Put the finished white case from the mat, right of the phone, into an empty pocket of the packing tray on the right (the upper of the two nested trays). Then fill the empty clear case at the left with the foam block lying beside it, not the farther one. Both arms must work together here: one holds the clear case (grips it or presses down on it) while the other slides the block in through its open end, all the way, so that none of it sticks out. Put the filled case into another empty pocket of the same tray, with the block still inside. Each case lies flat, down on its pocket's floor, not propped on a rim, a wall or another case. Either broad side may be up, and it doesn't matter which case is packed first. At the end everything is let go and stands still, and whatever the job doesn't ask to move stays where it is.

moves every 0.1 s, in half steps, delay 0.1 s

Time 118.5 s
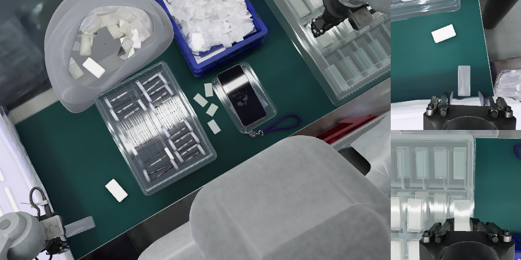C581 R585809364500600501416501446030e620660319 L424812231509600503538499407052e401691157

R504502509e489494507
hold
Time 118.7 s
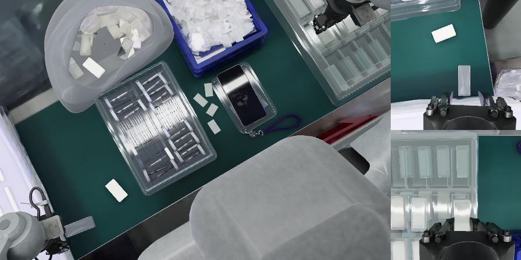C581 R586809365500600501415501447030e619660320 L424812231508600503538499407052e401691157

hold
hold
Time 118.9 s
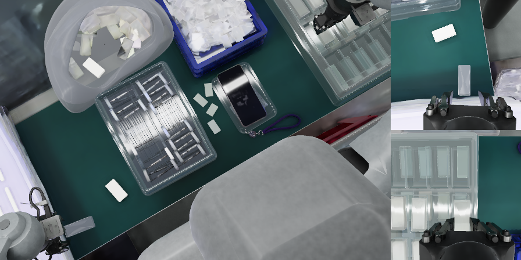C581 R586810365500600501415501447030e618660320 L424812231508600503538499407052e401691157

hold
R498518503 L505524503
R500538504 L510548506
R500546500 L514570499
